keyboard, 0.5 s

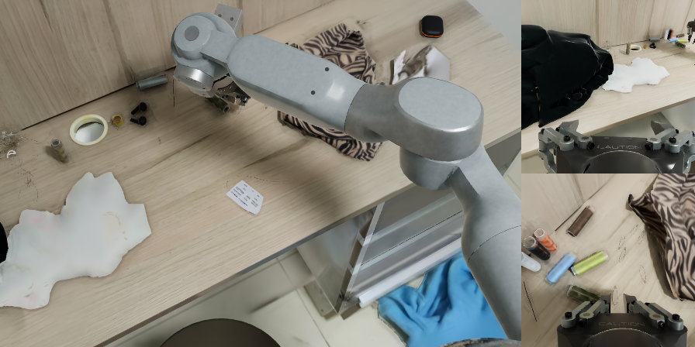R -43 940 705, 14 93 35, 93 0 -37, 18. L -398 773 23, -6 59 81, 100 -2 9, 101. Camera 977, 0 87 50, 100 0 0

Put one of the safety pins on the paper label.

R> d1 f1
